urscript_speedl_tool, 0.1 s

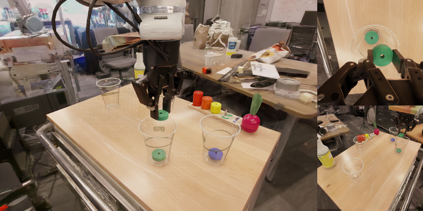R 0 213 366, -3 100 -2, 73 3 68, 36. Camera 355, -1 47 88, 100 2 0

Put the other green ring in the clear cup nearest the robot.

speedl(in_tool([0.001, -0.009, 0.006, 0.00, 0.00, 0.00]), a=5)
rq_move(180)
